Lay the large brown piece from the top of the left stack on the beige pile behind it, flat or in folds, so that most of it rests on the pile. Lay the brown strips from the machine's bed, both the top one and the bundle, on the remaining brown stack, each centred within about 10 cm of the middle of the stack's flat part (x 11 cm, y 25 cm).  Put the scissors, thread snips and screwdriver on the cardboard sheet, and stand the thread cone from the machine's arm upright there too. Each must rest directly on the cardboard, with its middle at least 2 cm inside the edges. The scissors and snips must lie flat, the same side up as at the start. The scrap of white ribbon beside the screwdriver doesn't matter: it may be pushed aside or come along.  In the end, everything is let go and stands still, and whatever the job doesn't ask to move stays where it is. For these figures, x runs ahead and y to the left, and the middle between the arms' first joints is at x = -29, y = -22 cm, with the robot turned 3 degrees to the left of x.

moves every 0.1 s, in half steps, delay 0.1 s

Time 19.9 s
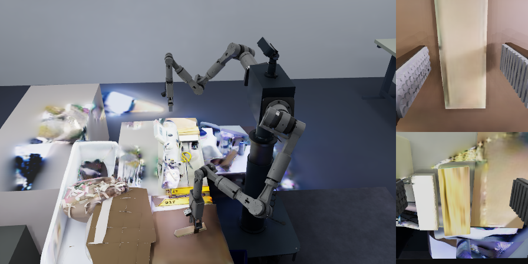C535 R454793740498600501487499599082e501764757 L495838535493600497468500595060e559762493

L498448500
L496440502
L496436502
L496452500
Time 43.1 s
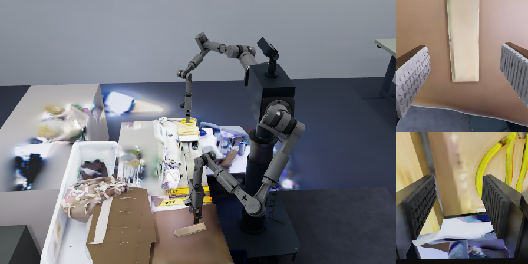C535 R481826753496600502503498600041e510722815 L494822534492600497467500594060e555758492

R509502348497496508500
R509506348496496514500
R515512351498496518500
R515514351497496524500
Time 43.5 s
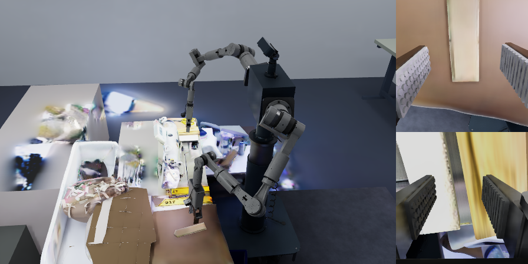C535 R482828723486599502503498600041e501742793 L494822534492600497467500594060e555758492

R516514351496494532500
R518514351498492536500
R520514351497492544500
R518512351496494552500
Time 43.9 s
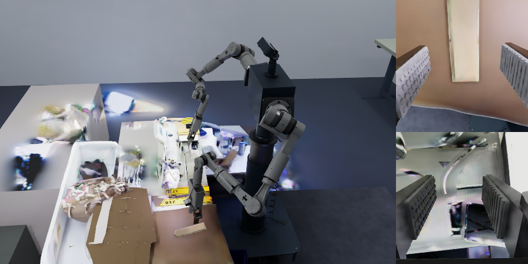C535 R483830693457590500499500600041e503760763 L494822534492600497467500594060e555758492

R518510355498492558500
R516510359497490562500
R508508372497492564500
R501506383497492564500
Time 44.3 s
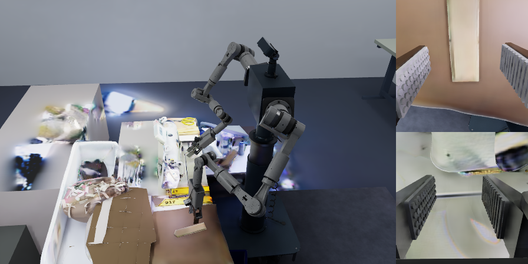C535 R484831665420560496495501600041e517773734 L494822534492600497467500594060e555758492

R484506406498494556500
R472506424499496546500
R471504457499498526500e612550508
R480524502503504508500e547520509
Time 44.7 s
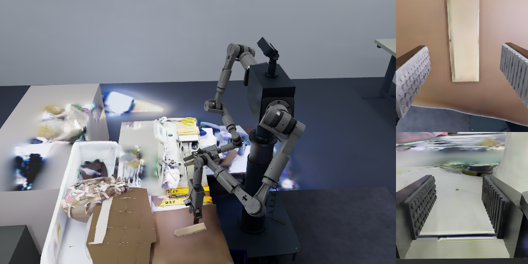C535 R479831648406531490490502599041e534779721 L494822534492600497467500594060e555758492

R486510498
R498504498
hold
hold
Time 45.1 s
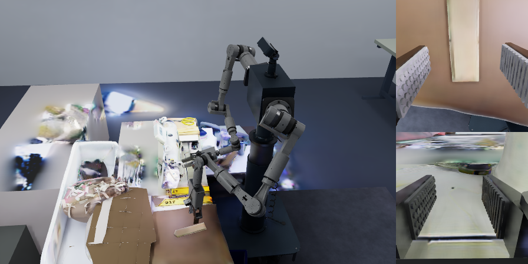C535 R477833649405530490490500599041e538781722 L494822534492600497467500594060e555758492

hold
R486504498500500500476
R474506497500500500476
R446508494500500502484
R424512494
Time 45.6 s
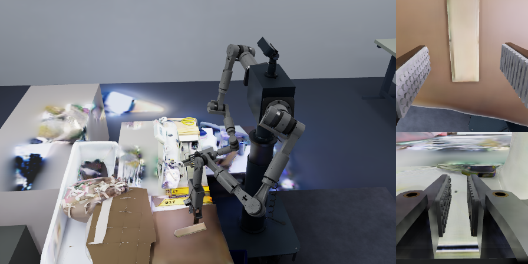C535 R471834647405529489489502599012e536780721 L494822534492600497467500594060e555758492

R414510495502500502506
R414510493
R422508493
R432504495
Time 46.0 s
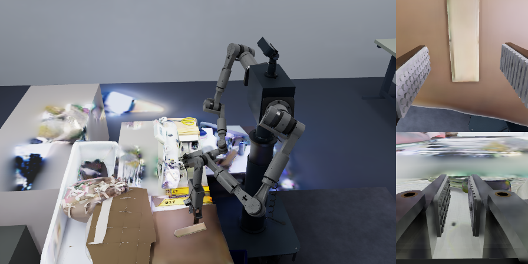C535 R456836645405529489488501599016e531777718 L494822534492600497467500594060e555758492

R436502495
R440502495
R454502499
R468502500
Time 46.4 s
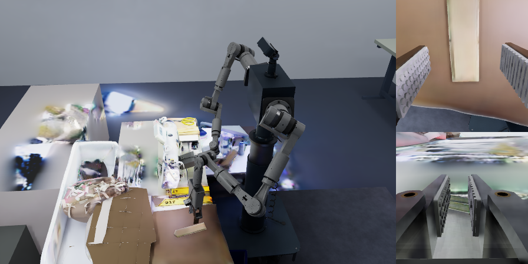C535 R447837642405529488488503599016e527773713 L494822534492600497467500594060e555758492

R500500500500500500500
R500500500500500500500
R503494525506504503500
R507498511
